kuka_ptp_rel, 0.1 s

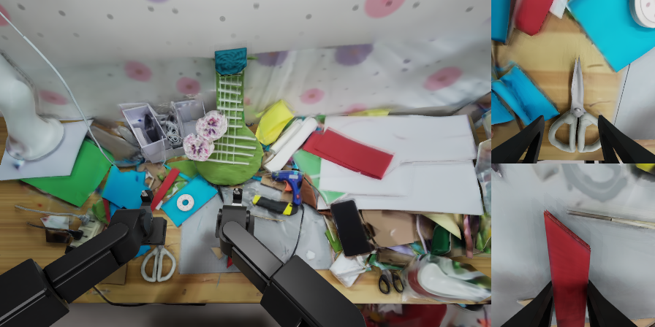R joints -61 7 81 -51 -79 -47 71, 543 -66 24, -3 0 -100, -7 -100 0, 32. L joints 69 -24 -93 67 95 45 -65, 527 168 53, -2 -1 -100, 3 -100 0, 56. Camera 384 -88 836, 43 -1 -90, 0 -100 1

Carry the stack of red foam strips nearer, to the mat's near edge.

R: PTP_REL {A1 0.11, A2 1.18, A3 0.25, A4 -1.38, A5 0.09, A6 -0.53, A7 0.20}
R: GRIP(26.1)
L: PTP_REL {A1 -0.09, A2 -1.13, A3 -0.06, A4 1.66, A5 -0.25, A6 -0.02, A7 0.26}
L: GRIP(69.9)
